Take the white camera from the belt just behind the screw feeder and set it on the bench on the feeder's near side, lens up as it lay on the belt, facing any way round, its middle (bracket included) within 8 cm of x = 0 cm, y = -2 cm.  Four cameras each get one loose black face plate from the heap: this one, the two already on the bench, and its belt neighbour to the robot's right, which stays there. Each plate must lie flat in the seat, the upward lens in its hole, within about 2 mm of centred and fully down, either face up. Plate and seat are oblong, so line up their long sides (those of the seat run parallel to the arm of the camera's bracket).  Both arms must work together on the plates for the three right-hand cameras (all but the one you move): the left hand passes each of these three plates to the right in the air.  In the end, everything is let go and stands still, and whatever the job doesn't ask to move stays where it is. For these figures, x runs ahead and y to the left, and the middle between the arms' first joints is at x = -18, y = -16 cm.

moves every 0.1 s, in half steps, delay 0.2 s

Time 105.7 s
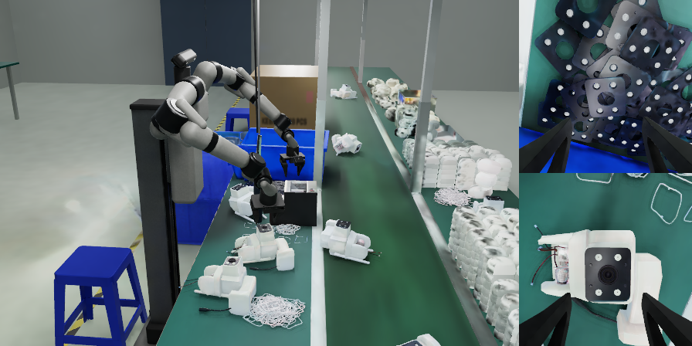C520 R503684635492594532598501522058e437583599 L536700788500600500403500475056e472589796

L504512496500496500500
L500514496
L500510496
L500504498
hold
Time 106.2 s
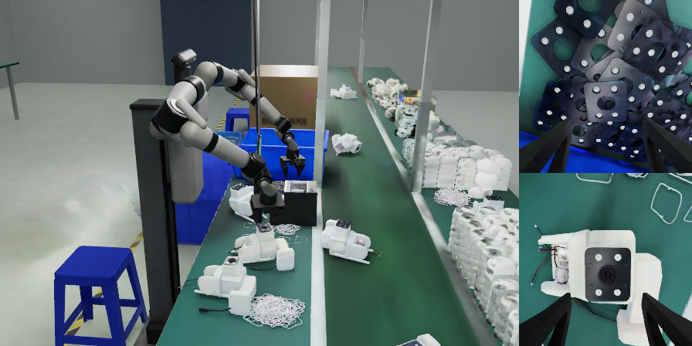C520 R503684635492594532598501522058e437583599 L536702787500600500404500473056e473591796

hold
hold
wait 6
L502518500498496502500
L504534500494494503500
L497530494496496504500
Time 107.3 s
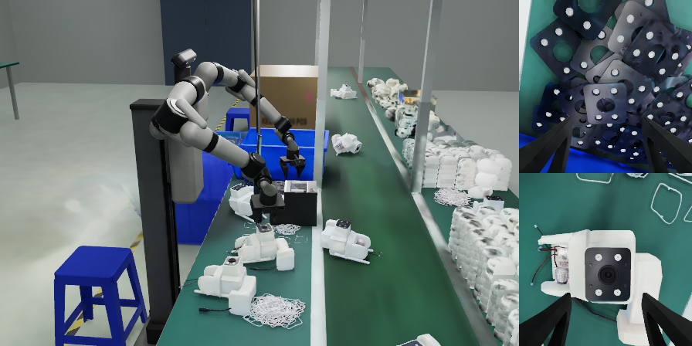C520 R503684635492594532598501522058e437583599 L537703788500600500404500471056e473592796

L495528490496500504500
L501524492
L500524498498500500500
L497520494498500502500
L502514496
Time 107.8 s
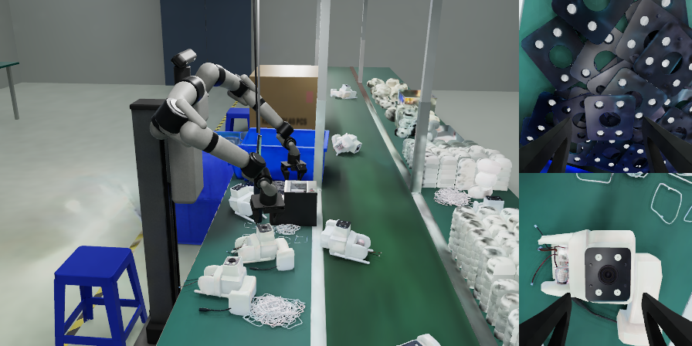C520 R503684635492594532598501522058e437583599 L536710788497600498405497468056e476597794

L504508496
L502510496
L500512496
L499512494
L502510496
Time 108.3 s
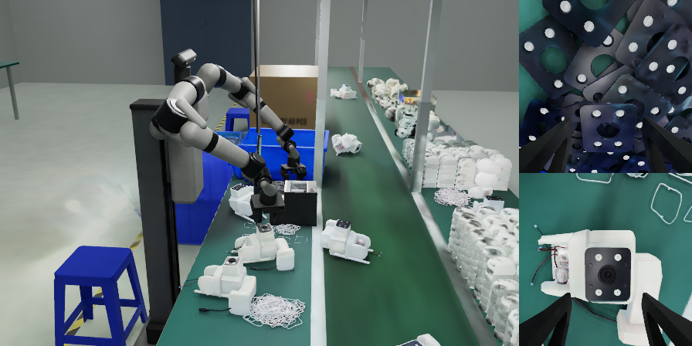C520 R503684635492594532598501522058e437583599 L537712787497600497406496467056e476599794

L504506498
L504502500
hold
hold
hold
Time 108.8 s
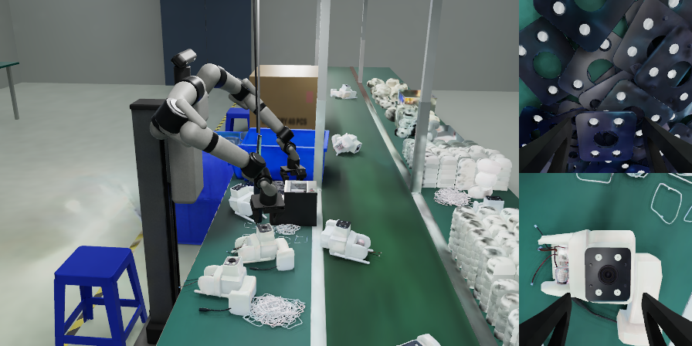C520 R503684635492594532598501522058e437583599 L536714787496600497406495467056e477600794

hold
hold
L502500498498500500483
L500500500498500500483
L498500500500500500492
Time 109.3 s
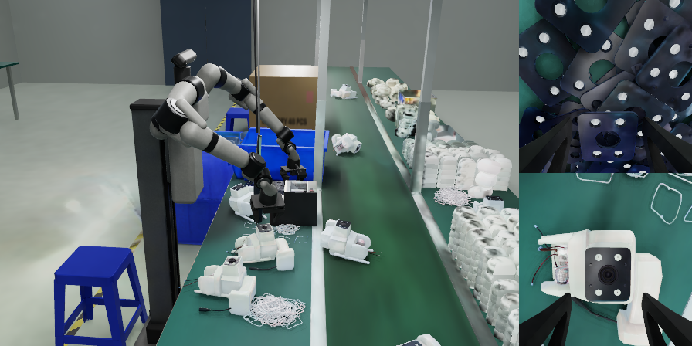C520 R503684635492594532598501522058e437583599 L537714787497600497405496468047e477600794

hold
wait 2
L500486500500500500506
L500472500
L500468500
L499472506
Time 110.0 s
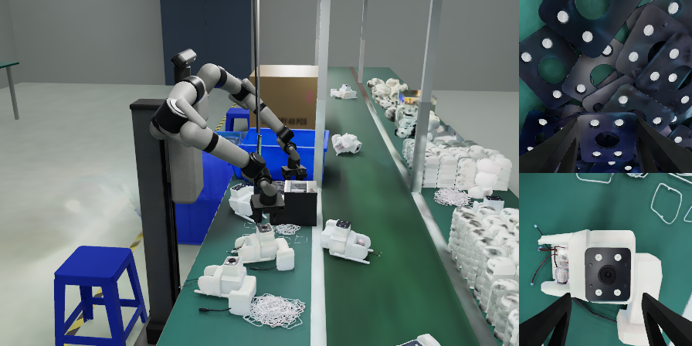C520 R503684635492594532598501522058e437583599 L537712785498600496405497470044e477599794

L494486503
L494496501
L494498501
L494498501
L494498501
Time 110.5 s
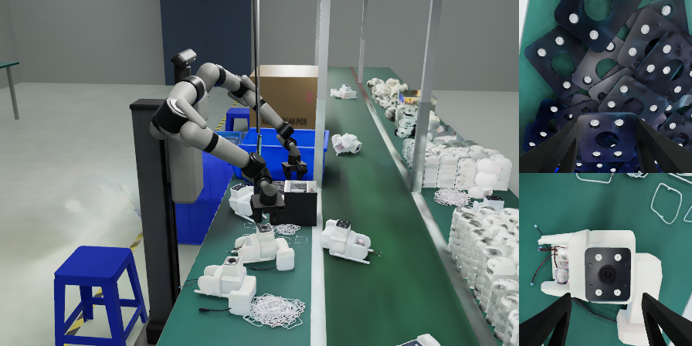C520 R503684635492594532598501522058e437583599 L538709786499600497405498469044e476596795

L494498501
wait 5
R503490488508502501500 L499478494490500499500
R506478477516504502500 L501456490480502498500
R513472470520506502500 L506440477471504495500
R512472477524506501500 L506438463469504493500
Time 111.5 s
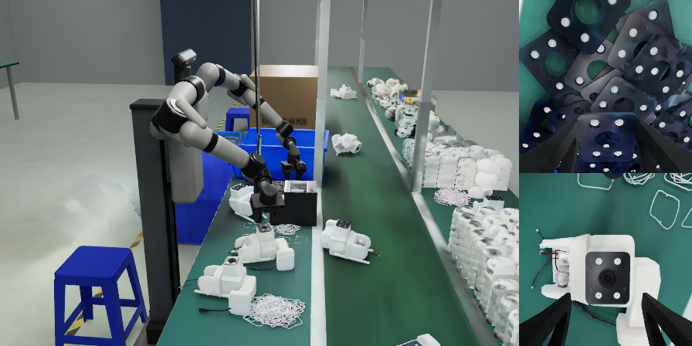C520 R504681634492592538598500521058e437583599 L536705784497599489405493470044e474594796

R503482492518504502500 L506454463475504495500
R506484501516506502500 L504462459477504494500
R512480515523506504500 L502460447473504495500
R515482512520504502500 L504460447475506495500
R517484524520502502500 L506458449475504493500
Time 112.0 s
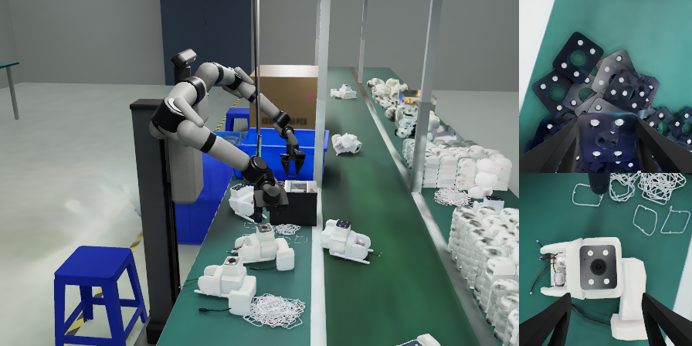C520 R506675632493584554599498516058e436583599 L535694774499594466404490475044e468588799

R518482538522502502500 L504456445471504495500
R520482536520504500500 L505462451475504495500
R520482534520504502500 L504464449475504495500
R520480536522504502500 L500460442473504495500
R518482534520502500500 L500464450475504497500
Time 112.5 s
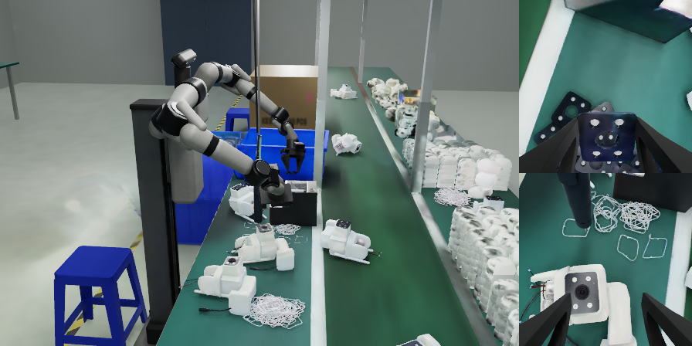C520 R511670639495573568599496512058e439586598 L536684761501584446403488481044e466586800

R518482534522502502500 L500464450475506497500
R520480536524504501500 L500462444471506495500
R518484534520504500500 L500466448475504495500
R518484534520504502500 L500468450475504497500
R522478538524504501500 L500462444471504495500
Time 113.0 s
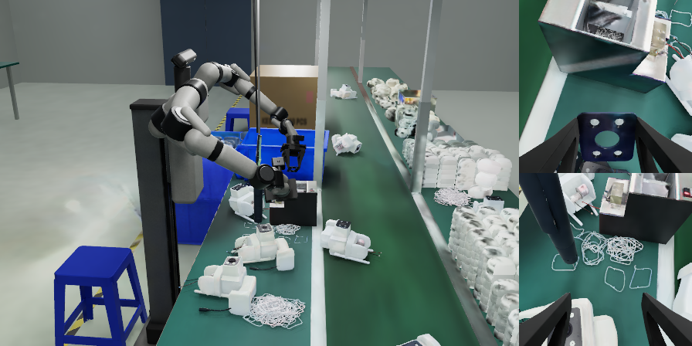C520 R515665648497560580600495508058e441589598 L535675747500570428402488488044e465586801

R520480534520504500500 L500464446473504495500
R518482534520504500500 L500466446475504497500
R520480538524504501500 L504462441472506497500
R520480536522502500500 L502464443473506495500
R520482534520504500500 L499466440473506495500
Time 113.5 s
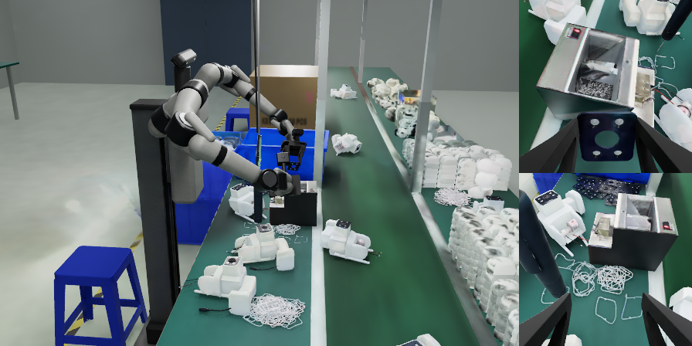C520 R520660656500544590600495503058e444594599 L535665735500552414401488493044e466588801

R522480534522504502500 L501462437471504495500
R520482532520504502500 L504464441473504497500
R518482534520504500500 L502464441473506497500
R520478536524504499500 L501462437471506495500
R520478534522504500500 L500464442473506495500
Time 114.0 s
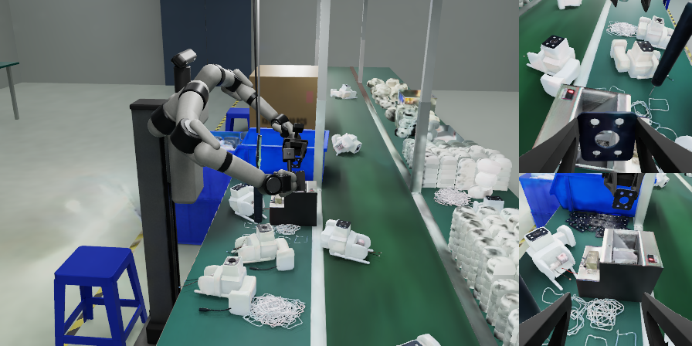C520 R524655664502528596600496499058e447599599 L535657721498532405401490499044e469593800

R522480534522506502500 L499464440473506495500
R524478536524506501500 L503462437469504495500
R522480534520504500500 L502464441472504497500
R522480532520506500500 L502466441473504497500
R523478530522506500500 L504462443473504495500
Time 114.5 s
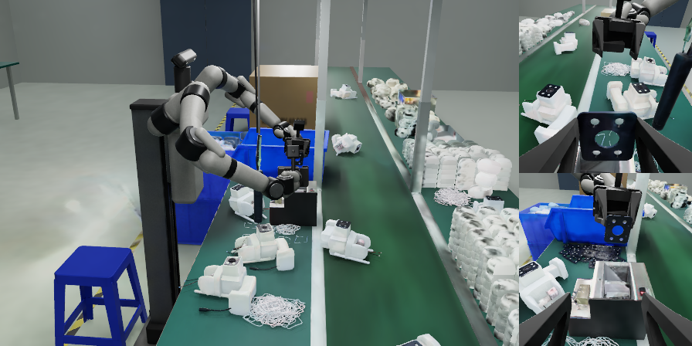C520 R528650673505510599600498495058e450605601 L535648707495509401400494505044e473600797

R522480532522504500500 L504464445473504495500e516550484
R512490519512504501500 L502480468484502498500e509536491
R511492513510504501500 L497488474488502499500
R512490515510504501500 L499486474488504499500
R510488517512502499500 L501484472486502498500
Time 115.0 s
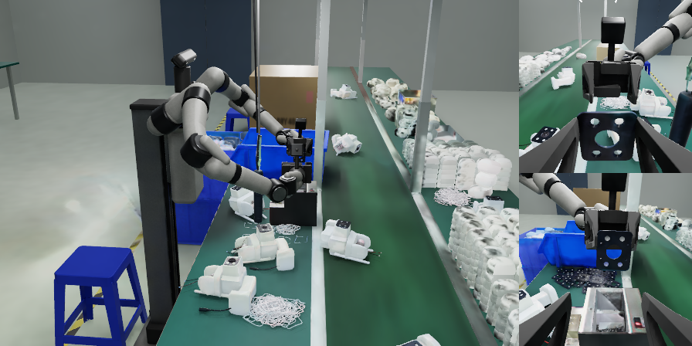C520 R532646678508497600600499492058e453610603 L536641697492493401400497508044e476608794

R510490515510502499500 L504484477488500497500
R509492511508502499500 L506490483490500499500
R509496505506502501500 L507492489492500499500
R508496503506504499500 L505492491494498499500
R508496503 L505492491494498499500
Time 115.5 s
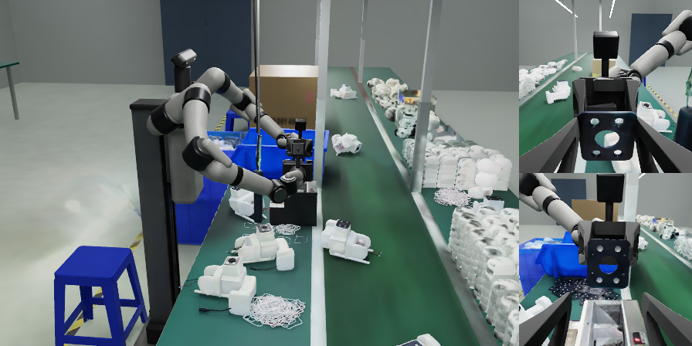C520 R534644682509491599600500491058e454613604 L535638691489484402401499511044e478612792

R507496505504502500500 L505492491494498499500
R509494505504502502500 L505492489494500499500
R509494505506502501500 L507492491494498499500
R506496503 L507494493494498499500
R504500502 L506496497
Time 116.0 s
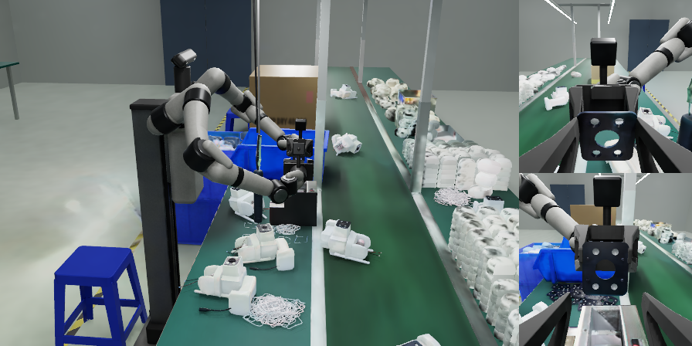C520 R534643683510488599600500490058e454614604 L535637689488481403401499512044e479613791

R504500500 L506498499
R504500500 L506498501
R504500500 L506498501
L506498501
L504498500
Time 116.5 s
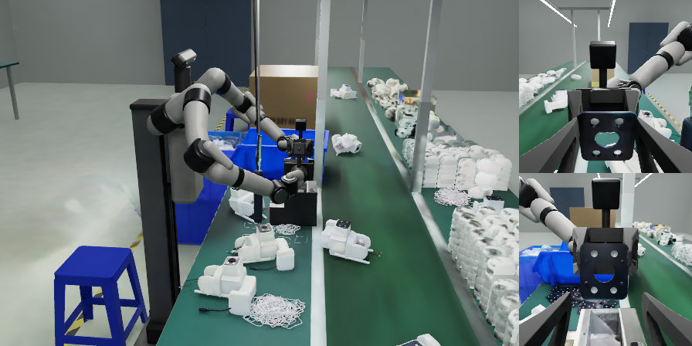C520 R535643683510487599599500490058e455615604 L535636689489480403401500512044e479614791

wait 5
R499502510504500500500
R498504520508500499500
R495504525510498499500
R496504521508498499500
R497502512
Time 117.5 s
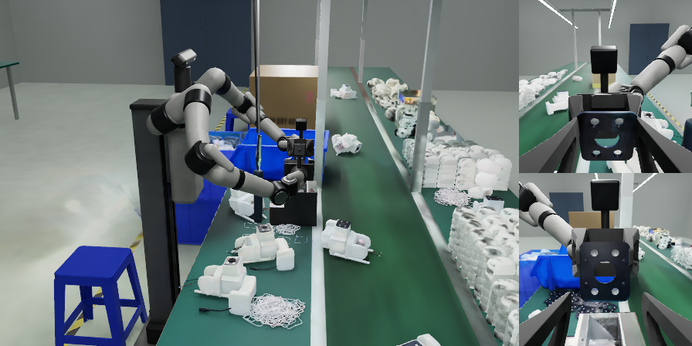C520 R535644686510482598599501490058e456617605 L535636689489479403401500511044e479614790

R497500512
R497498512500498500500
R496498517
R496498517
R495500511502498500479
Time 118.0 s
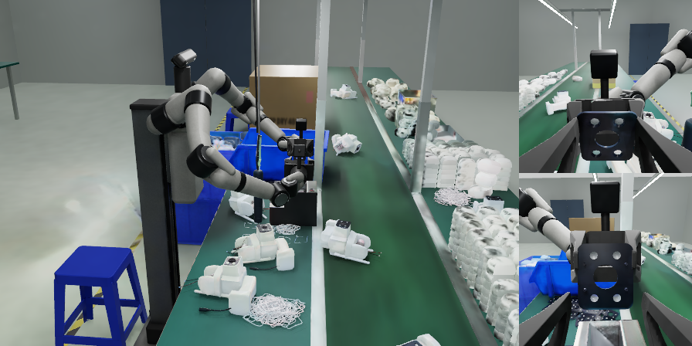C520 R536644688511480597599501489058e456619607 L535636689489479403401500511044e479614790

R493504509500498500479
R495502507500498500490
R494502505500498500494
R494500505500498500494
R495500507500498500494
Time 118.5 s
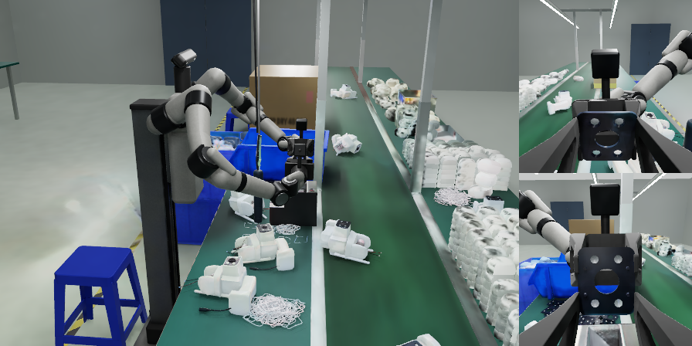C520 R536643689511479597599501489044e457620607 L536636689489479403401500511044e479614790

R496502504500498500504
R496502504
R494500505
R496502504
R496502502
R496502502
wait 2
L500500500500500500516
L500500500500500500516
L502500500500500500510
R506494495
R506496495
R504496496
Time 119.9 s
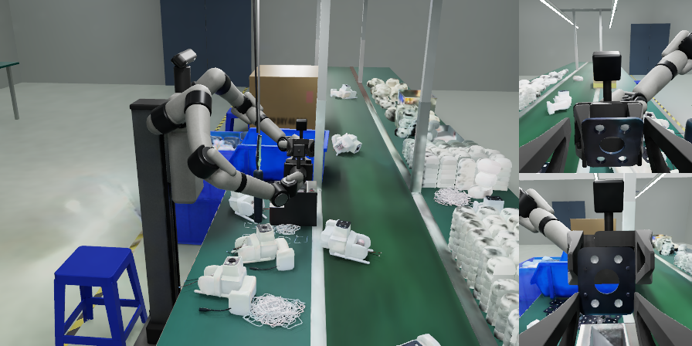C520 R535644690510479597600502490044e456618606 L536636689489479403401500511058e479614791

R500504468490502501500 L501502510
R496510442480502502500 L502504518
R489520423474502503500 L505504524
R485518423474500503500 L507508529
R482518428476500505500 L509508529
R482518428474502505500 L509508529
R480518428474500505500 L509506529
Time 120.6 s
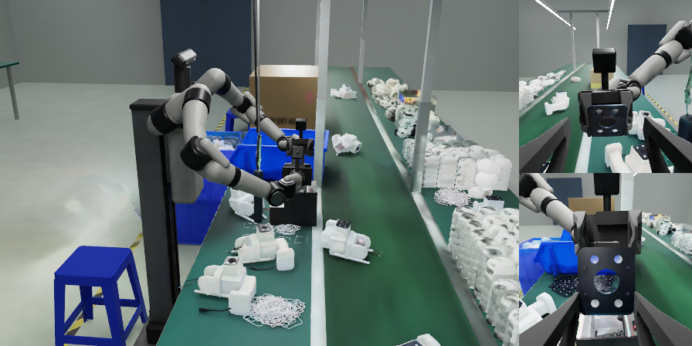C520 R532647674512496599599502489044e451610602 L535637693488479403401500513058e478614792

R478520428474500505500 L507508529
R480522426474502505500 L507508529
R478522424474502505500 L507506529
R480522424474502505500 L509506527
R481524420474502505500 L509506527
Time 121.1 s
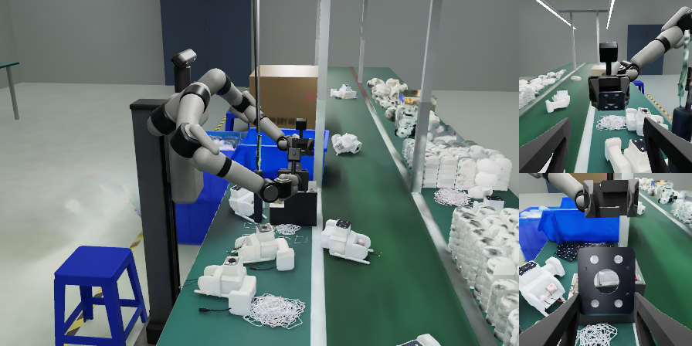C520 R528651658512516598599502488044e445599599 L536638698488479403401500513058e477614793

R479524420475502507500 L507508527
R479522422475502507500 L507508529
R481518422474502505500 L507508529
R481518420474502505500 L507506529
R481518420474502505500 L507506529
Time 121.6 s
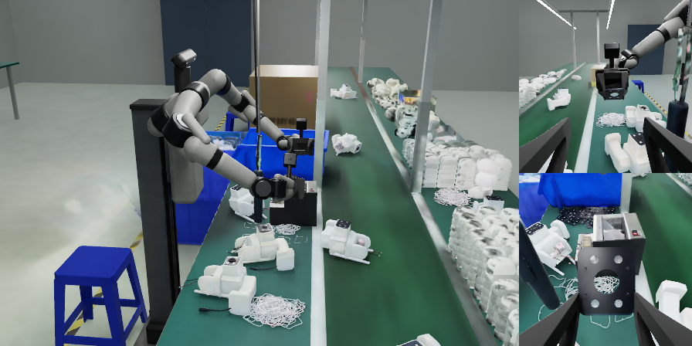C520 R523656641511537592599503487044e441592598 L537639703488479403401500513058e476613794

R483516419474502503500 L507506525
R483516419474502503500 L507506523
R481516420474504505500 L506504521
R481514420474504505500 L506504519
R481512420474502503500 L506502515
